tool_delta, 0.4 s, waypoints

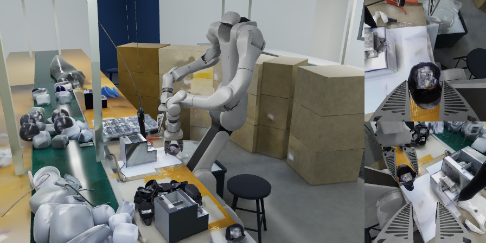R -109 764 1939, -6 82 -58, -99 3 14, 58. L -50 832 1782, 0 93 36, 98 -8 21, 81. Camera 916, 0 34 94, 100 0 0

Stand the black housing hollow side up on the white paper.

R477497527519491477487 L512484543498499506496
